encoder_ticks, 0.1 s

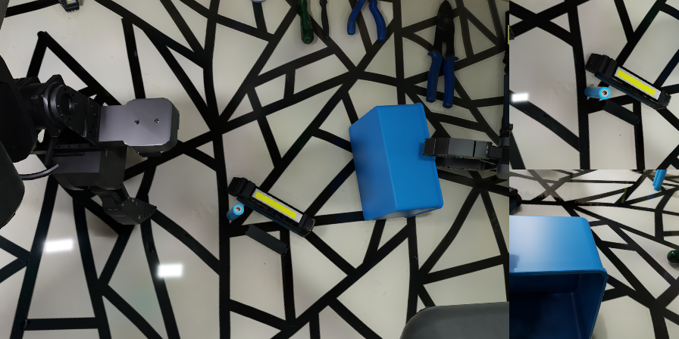R joints -27 -94 55 -112 -126 34 13, 353 -252 125, 25 73 -63, 4 -66 -75, 108. L joints -118 83 -126 -138 36 38 -53, 297 192 171, -3 -42 -90, -100 9 0, 70. Camera 150 204 853, 23 -22 -95, -5 -97 22
1741,983,2671,771,618,2440,2197,108,700,2994,612,481,2462,2476,1443,70

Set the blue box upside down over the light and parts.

1723,969,2648,689,595,2420,2044,108,700,2994,612,481,2462,2476,1443,70
